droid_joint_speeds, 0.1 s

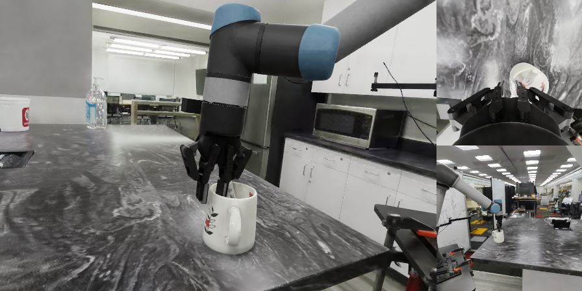R joints -184 -69 107 -130 -88 41, 579 100 106, 5 4 -100, -71 -70 -6, 28. Camera 464 529 283, 24 -95 -20, -96 -27 8

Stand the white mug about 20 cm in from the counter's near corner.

[0.00, 0.00, 0.01, -0.01, 0.00, 0.00, 0.67]
